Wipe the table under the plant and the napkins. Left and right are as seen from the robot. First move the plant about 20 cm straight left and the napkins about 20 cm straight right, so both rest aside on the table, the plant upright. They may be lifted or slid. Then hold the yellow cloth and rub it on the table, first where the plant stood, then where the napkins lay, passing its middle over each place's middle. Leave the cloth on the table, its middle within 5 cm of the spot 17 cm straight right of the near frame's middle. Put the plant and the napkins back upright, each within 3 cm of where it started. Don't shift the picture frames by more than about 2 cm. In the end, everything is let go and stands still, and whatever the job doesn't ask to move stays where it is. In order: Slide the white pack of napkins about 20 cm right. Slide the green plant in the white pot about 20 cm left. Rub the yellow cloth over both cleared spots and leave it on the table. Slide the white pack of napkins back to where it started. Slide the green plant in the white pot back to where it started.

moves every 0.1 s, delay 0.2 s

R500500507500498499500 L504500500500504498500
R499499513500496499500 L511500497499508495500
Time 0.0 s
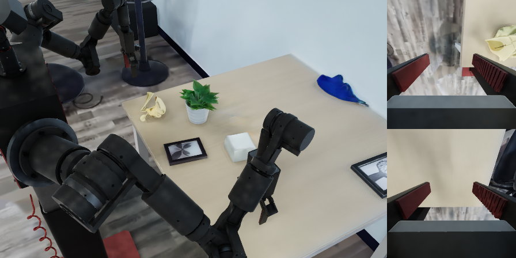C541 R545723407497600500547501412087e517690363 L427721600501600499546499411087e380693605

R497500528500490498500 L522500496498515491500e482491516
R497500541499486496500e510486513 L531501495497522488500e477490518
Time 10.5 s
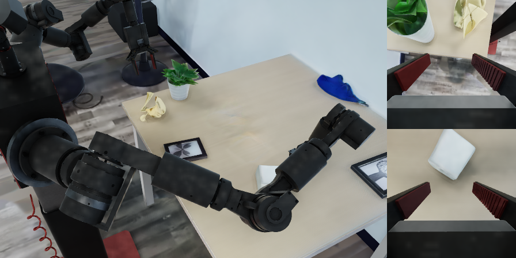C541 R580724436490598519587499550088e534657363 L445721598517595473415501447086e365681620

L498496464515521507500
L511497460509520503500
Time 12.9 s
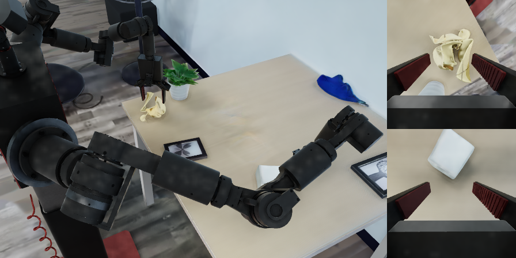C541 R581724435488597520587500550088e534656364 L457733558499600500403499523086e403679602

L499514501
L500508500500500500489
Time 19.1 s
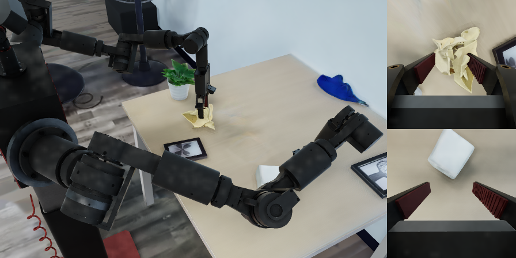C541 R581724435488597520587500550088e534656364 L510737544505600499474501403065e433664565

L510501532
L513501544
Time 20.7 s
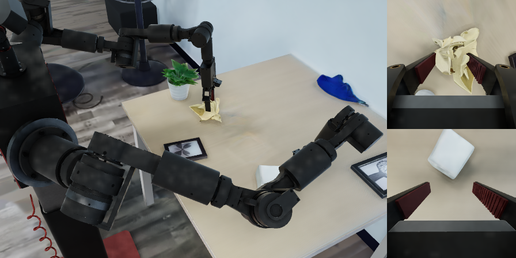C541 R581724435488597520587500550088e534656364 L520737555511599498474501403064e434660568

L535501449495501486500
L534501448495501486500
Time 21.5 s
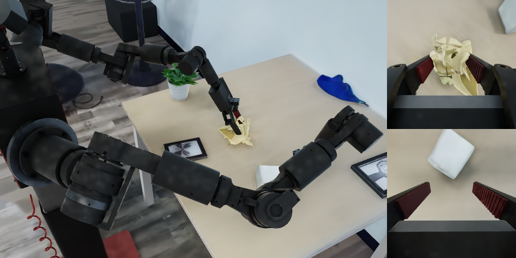C541 R581724435488597520587500550088e534656364 L550735516551585486473500404062e431671556

L503503492e501496503
L500502500
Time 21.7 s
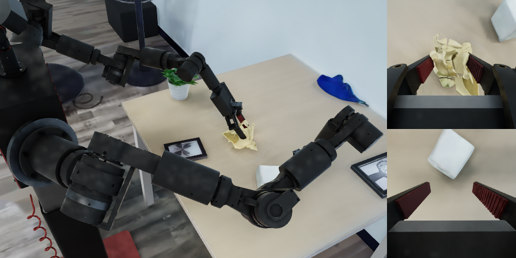C541 R581724435488597520587500550088e534656364 L553735511555582485473500404061e431671554

L499501502
L499502501
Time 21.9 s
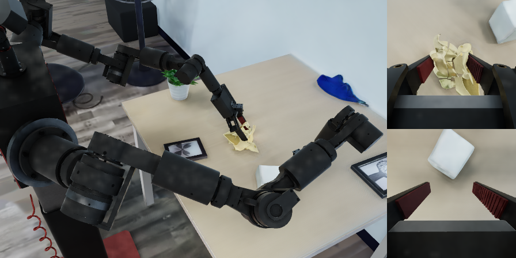C541 R581724435488597520587500550088e534656364 L554736509556582485473500404061e431670555

L499502501
hold
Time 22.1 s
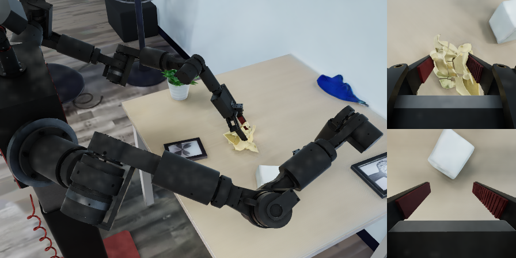C541 R581724435488597520587500550088e534656364 L554736509556582485473500404060e431670555

L498502500
L499502500
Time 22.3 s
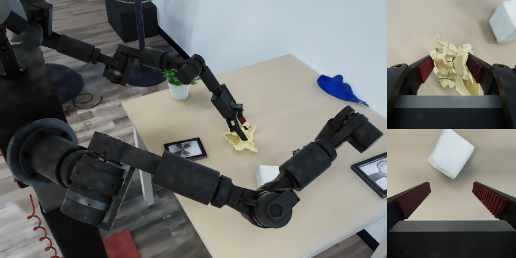C541 R581724435488597520587500550088e534656364 L554736509556582485473500404060e431670555

L499502501
L498502501
L496502491500500501490
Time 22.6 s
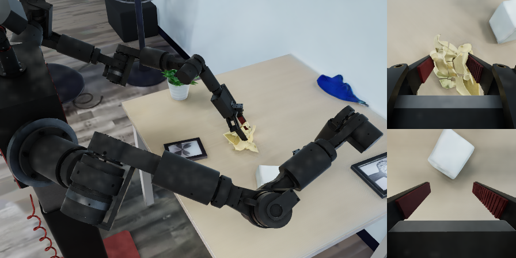C541 R581724435488597520587500550088e534656364 L554736509556582485473500404060e431670555

L495502481
L492502466500500501491
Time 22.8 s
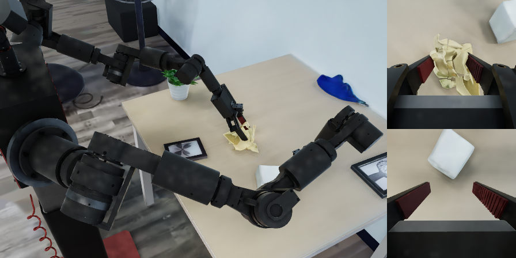C541 R581724435488597520587500550088e534656364 L554736509556582485473500404060e431670554

L488502455500500501494
L489502460500500501495
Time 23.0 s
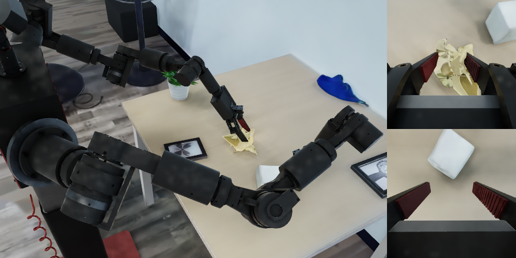C541 R581724435488597520587500550088e534656364 L554735504556582485473500404055e431670551

L491502470e503491488
L498502495e504491503
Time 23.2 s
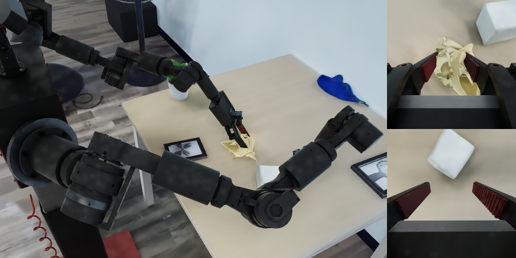C541 R581724435488597520587500550088e534656364 L552735496556582485473500404054e431669547

L504502516501500500506
L509502534
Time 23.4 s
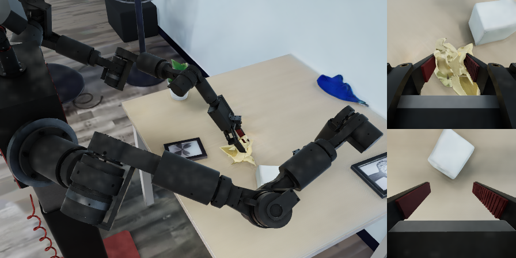C541 R581724435488597520587500550088e534656364 L550736490555582484473500404054e432668545

L513503545
L511503541
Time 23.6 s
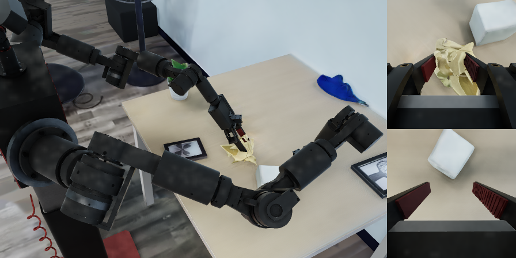C541 R581724435488597520587500550088e534656364 L552735493556582484473500404054e432667548

L508503532e503493516
L501503507e503493505
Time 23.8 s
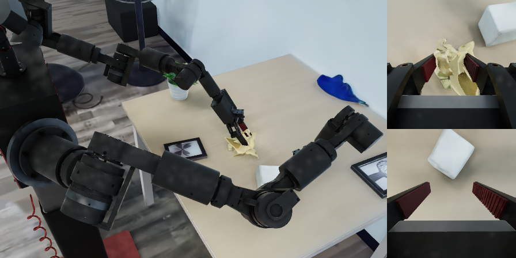C541 R581724435488597520587500550088e534656364 L555735502556581484473500404053e433667551

L496502490
L491502470
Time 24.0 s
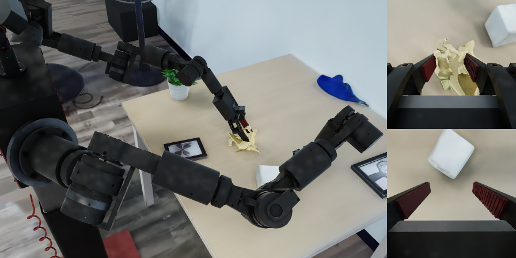C541 R581724435488597520587500550088e534656364 L556735506556582484474499404053e433666553

L488502456
L489502459
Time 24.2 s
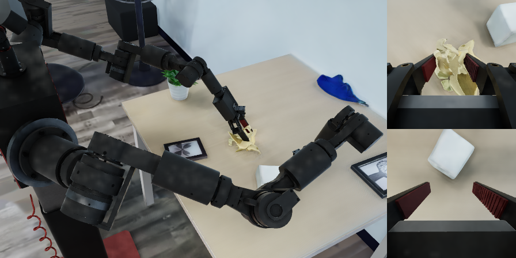C541 R581724435488597520587500550088e534656364 L556735504556582486474501403053e433665552

L491502470
L498503495
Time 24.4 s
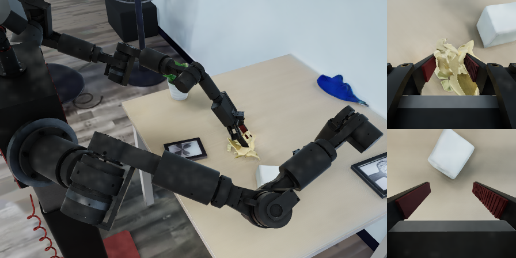C541 R581724435488597520587500550088e534656364 L554735495556582485474501403053e433665548

L503502514e503493510
L509502533e504492520
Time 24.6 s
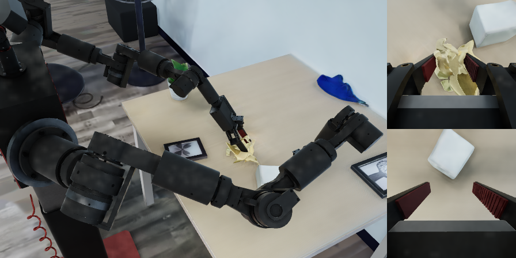C541 R581724435488597520587500550088e534656364 L552735490556582485473501404053e433664545

L514502547
L512502542
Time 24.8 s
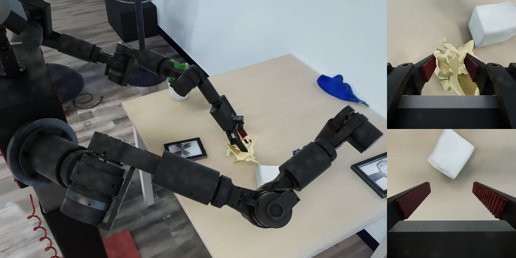C541 R581724435488597520587500550088e534656364 L553735492555582484473499404053e434663547

L508502532
L501502508
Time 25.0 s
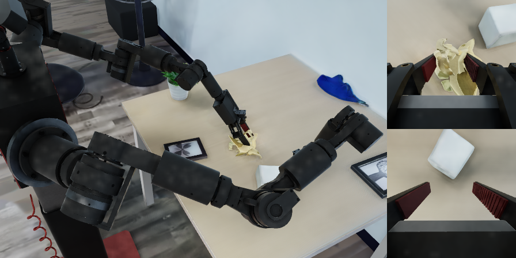C541 R581724435488597520587500550088e534656364 L556735501556582484473500404053e434662551

L496503488
L491503469
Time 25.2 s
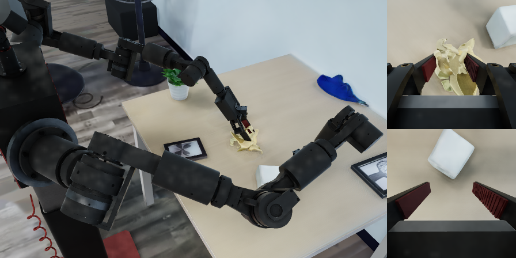C541 R581724435488597520587500550088e534656364 L558735507556582485474500403053e435662552

L488502455
L489502460
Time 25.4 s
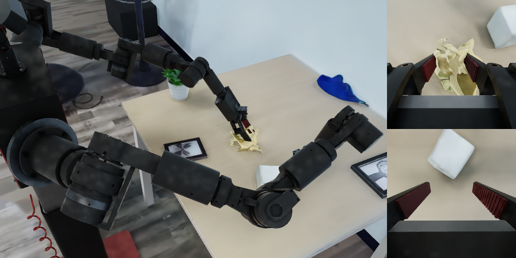C541 R581724435488597520587500550088e534656364 L557736504556582486474501403053e435661550

L491502470e501492483
L495502485e502493493
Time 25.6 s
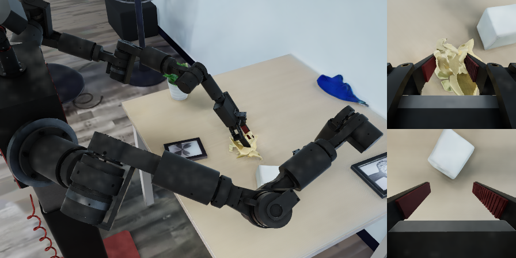C541 R581724435488597520587500550088e534656364 L556735495556582485474501403053e435661546

L498501496
L499502501
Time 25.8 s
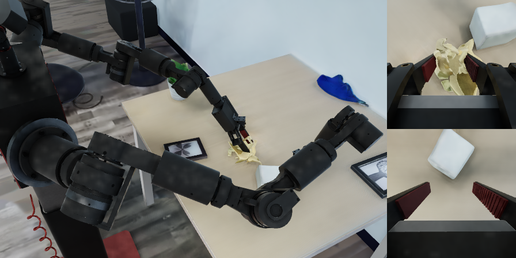C541 R581724435488597520587500550088e534656364 L554736490556582485474501404053e435660543

L498502500
L498501500
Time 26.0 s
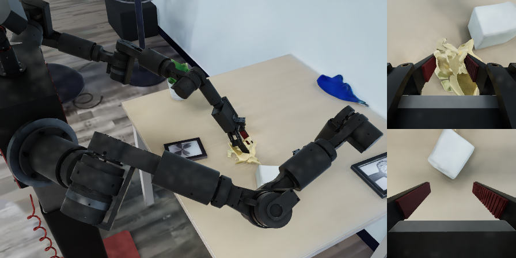C541 R581724435488597520587500550088e534656364 L554736489556582485474501404053e435659543

hold
L499502501
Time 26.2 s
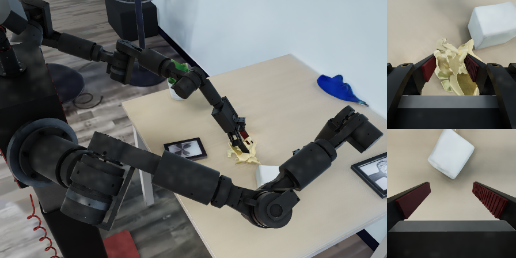C541 R581724435488597520587500550088e534656364 L554736489556582485474501404053e435659543

L499502500
L495502496500501502490
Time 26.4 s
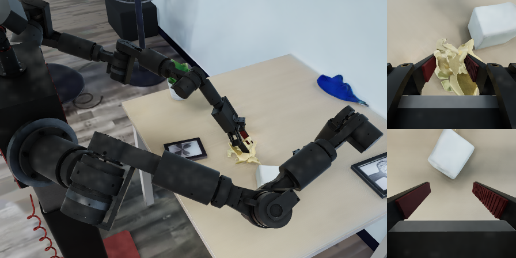C541 R581724435488597520587500550088e534656364 L554736489556582485474501404053e435659543

L491501492500502503490
L482500483500504504490
L474501475501506505492
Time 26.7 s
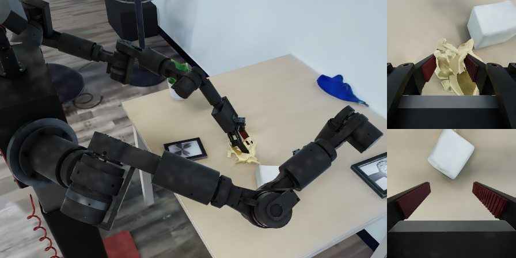C541 R581724435488597520587500550088e534656364 L553735488555582485472501404051e435659542

L466502468502507506493
L462501463502508507494
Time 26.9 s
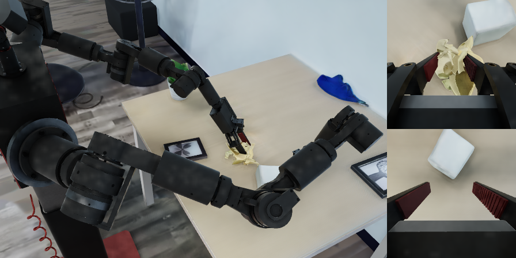C541 R581724435488597520587500550088e534656364 L549735483551584483468501405049e435658542

L460501461502509508494e502487485
L460501461503509508504e501484481
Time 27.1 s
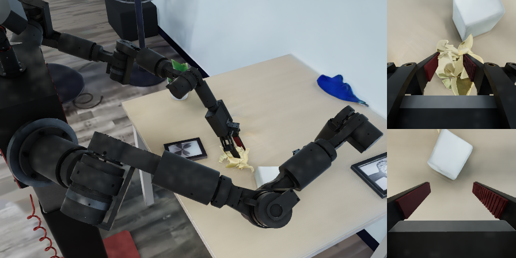C541 R581724435488597520587500550088e534656364 L543735478548586482464501407048e435658540

L466500467503508506500
L469501469502507506500
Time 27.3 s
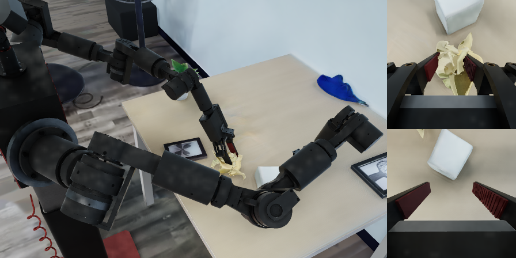C541 R581724435488597520587500550088e534656364 L535735470542589481458500409048e435655537

L477502479502505504500
L484501486501502503500
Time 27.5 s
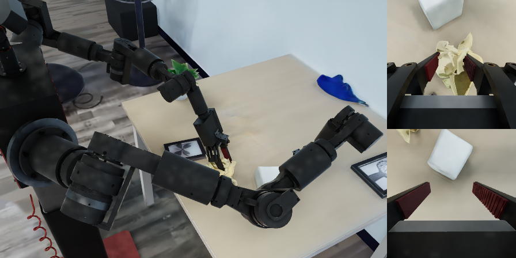C541 R581724435488597520587500550088e534656364 L529735463537591480453500412048e435653533

L492501494
L496502498e501494499
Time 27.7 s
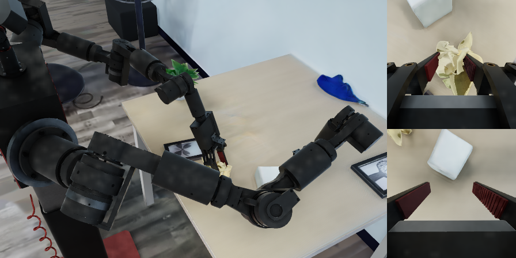C541 R581724435488597520587500550088e534656364 L525735459535592480450500413048e435652530

L497502500e501495501
L499501501
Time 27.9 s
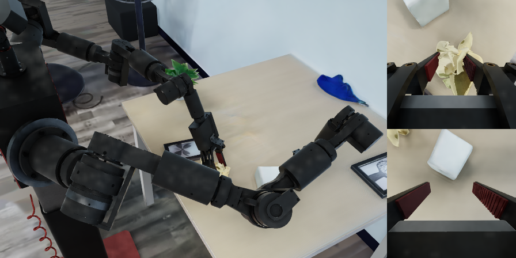C541 R581724435488597520587500550088e534656364 L524735458534592480450500413048e435652529

L498502501
L498502500
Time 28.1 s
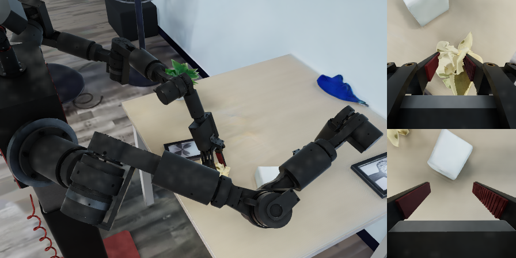C541 R581724435488597520587500550088e534656364 L524735458534592480450500413048e435651530

L498501500
L498501500
L498502500
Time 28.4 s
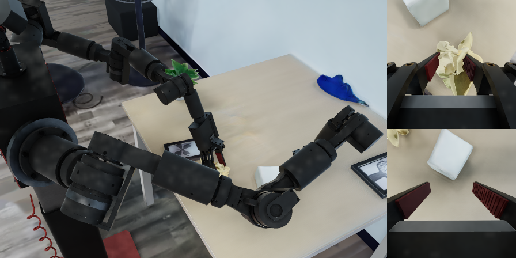C541 R581724435488597520587500550088e534656364 L524735458534592480450500413047e435651529

L498502501
L498502500
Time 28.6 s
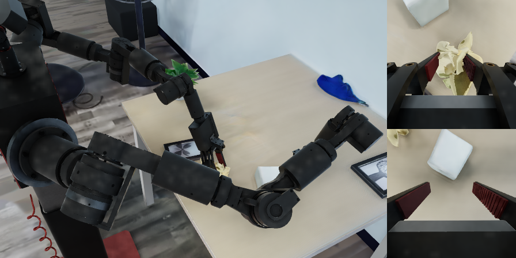C541 R581724435488597520587500550088e534656364 L524735458534592480450500413047e435651529

L497500500500500501538
L497498501500500501538
L494488503500500500529
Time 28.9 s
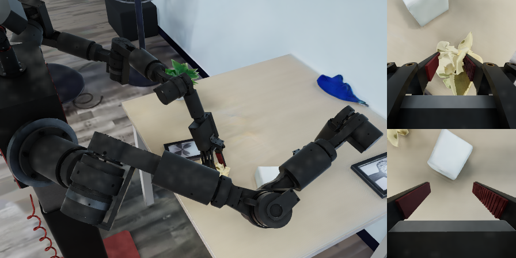C541 R581724435488597520587500550088e534656364 L523735458533592480450499413055e435651529

L491477505500500500510
L491469508e509480524
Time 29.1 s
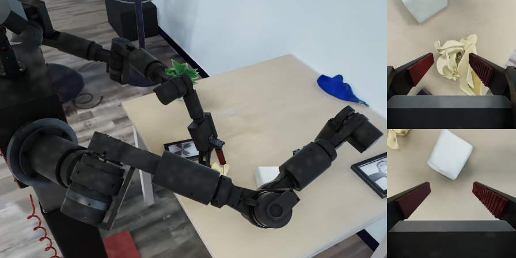C541 R581724435488597520587500550088e534656364 L522735458532593480450499413079e435651530

L490464509e508476523
L493470508
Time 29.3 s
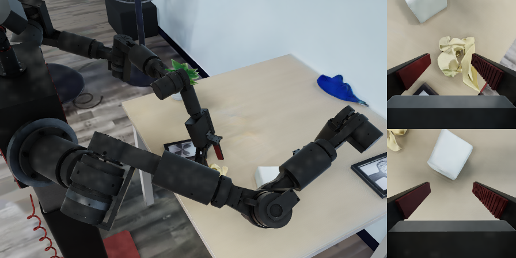C541 R581724435488597520587500550088e534656364 L519728459532593480450498413084e437647536

L495478506
L497489503
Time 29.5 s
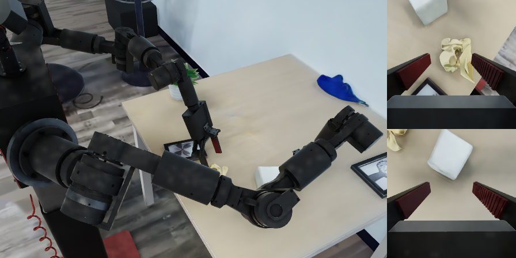C541 R581724435488597520587500550088e534656364 L518723461532593480450499413084e438644539

L499496501
hold
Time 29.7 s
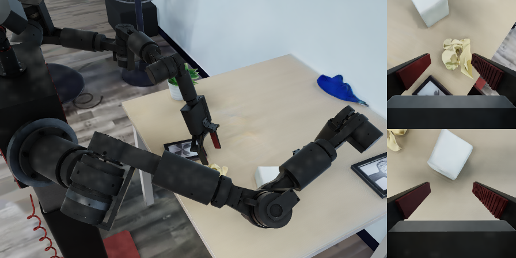C541 R581724435488597520587500550088e534656364 L517720462532593480450499413084e439643541

hold
hold
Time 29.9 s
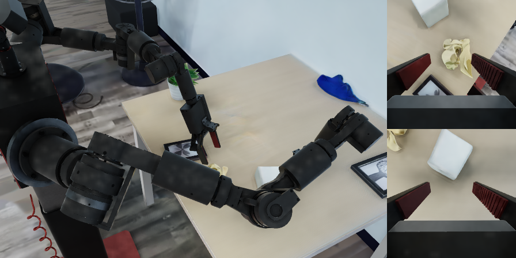C541 R581724435488597520587500550088e534656364 L517719462532593480450499413084e439642541

hold
R498506501 L496500506500501500500
R497512502 L492500512500502500500
R495526505500501500500 L482501529500505500500
R493537507500502500500 L473502542500507499500
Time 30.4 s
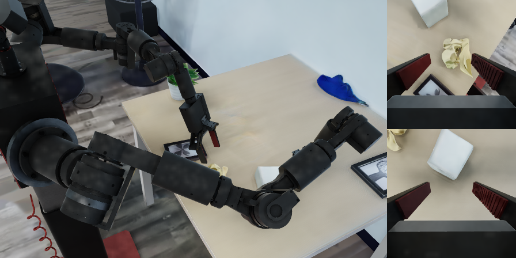C541 R581725436488597520587500550088e534657364 L516719463532593480449499414084e439643544

R490537509 L463502559499509499496
R490532510500501500500 L455502569499511499500
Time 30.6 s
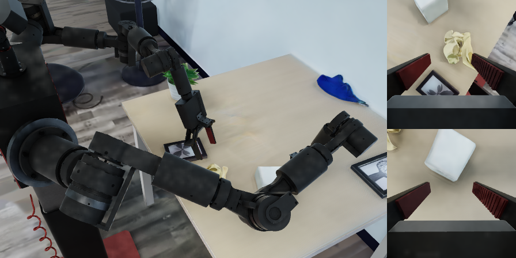C541 R580731437488597521587500549088e533660364 L511719469531592478445499416084e438644554

R489520517 L453503576500511500494
R487510522 L452503577500511500500
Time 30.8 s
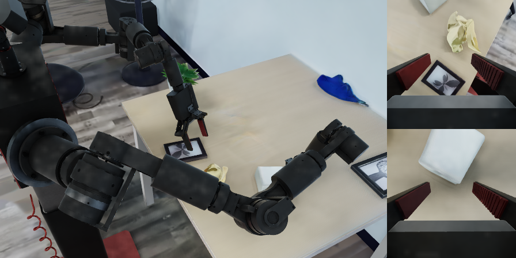C541 R578738439489597520588500548088e532663364 L503719481530592475439499421083e436648570

R486502527 L451503577499510500495e446522576
R485500529 L450503576499510499500e437522570
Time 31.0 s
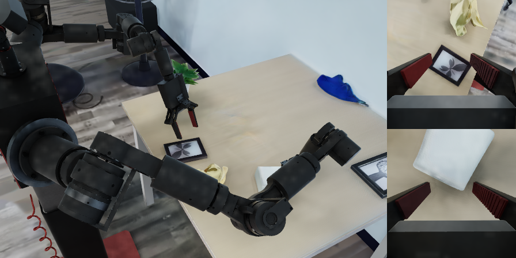C541 R574742443488597520588501547088e530666367 L491719499528592472430500429079e426652591

R483500533 L449504576499510500494
R482499536 L449503576499510500500
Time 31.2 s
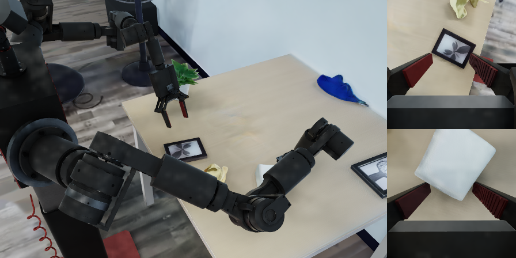C541 R573742448489597520588501547088e530667370 L483719511527592470425500433077e417655602

R481499537 L450503577499510500495
R481499536 L450503577499509500500e414494541
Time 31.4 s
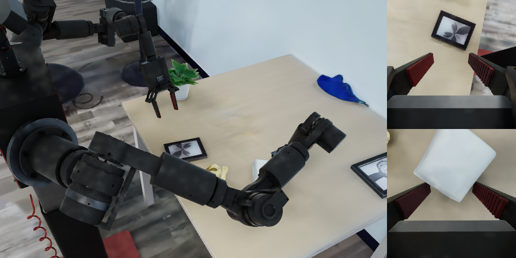C541 R569742454489597520588500547088e529668374 L472720526524591467419500441074e403656615

R481500536 L453504578498506499495e407490532
R482500536 L454506577496504498500
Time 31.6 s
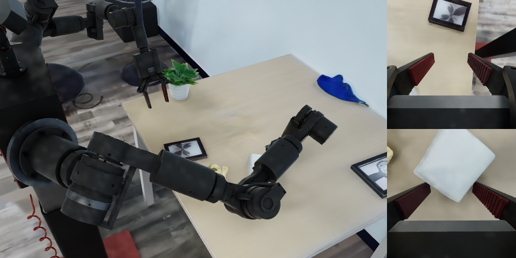C541 R565742462489597520588500547088e528668379 L462720541522591464414500449071e386655625

R481499537 L465510576492498495500
R481499537 L474514576489492493500
